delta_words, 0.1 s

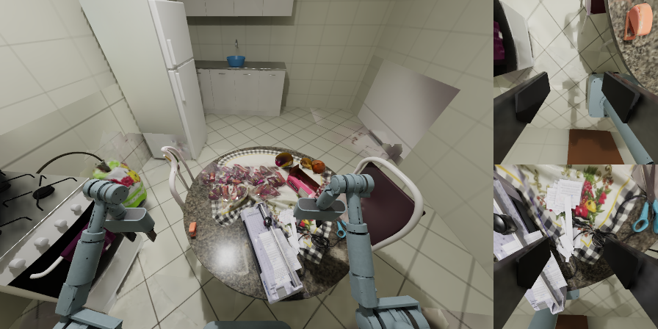R 254 652 360, 1 99 17, 100 0 -7, 74. L -412 660 303, 0 100 2, 100 0 0, 73. Base. Head 0 42. Camera 812, 0 67 74, 100 0 0

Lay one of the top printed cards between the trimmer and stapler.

R right 0 close 2 L right 0 close 2 B510499500
